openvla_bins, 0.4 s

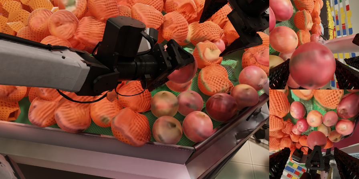R 178 -121 475, -39 42 82, 38 88 -28, 93. L 109 -55 533, 84 -5 54, 47 -44 -76, 86. Camera 548, -3 -63 -78

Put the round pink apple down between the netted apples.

128 128 128 128 128 128 255 129 128 128 128 129 127 204
